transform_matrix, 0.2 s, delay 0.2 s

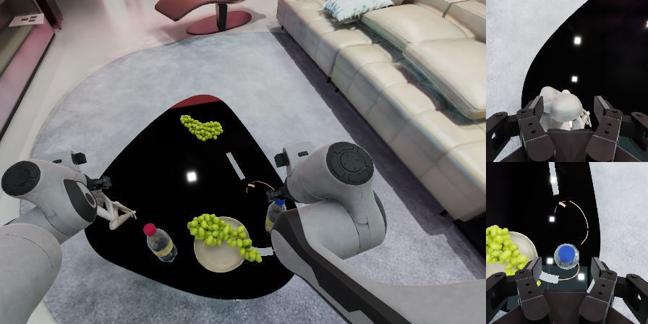R 516 -245 298, 41 0 -91, 2 -100 0, 62. L 743 320 210, 50 5 -86, 10 -99 0, 62. Camera 217 -43 865, 60 -16 -78, -26 -97 0
right matrix: 0.913 0.017 0.408 0.516 0.017 -1.000 0.003 -0.245 0.408 0.004 -0.913 0.298; gripper: 0.062
left matrix: 0.859 0.100 0.502 0.743 0.086 -0.995 0.052 0.320 0.505 -0.001 -0.863 0.210; gripper: 0.062

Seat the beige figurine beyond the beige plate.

right matrix: 0.912 0.017 0.409 0.516 0.017 -1.000 0.003 -0.245 0.409 0.004 -0.913 0.298
left matrix: 0.858 0.100 0.503 0.743 0.086 -0.995 0.052 0.320 0.506 -0.001 -0.863 0.210; gripper: 0.022
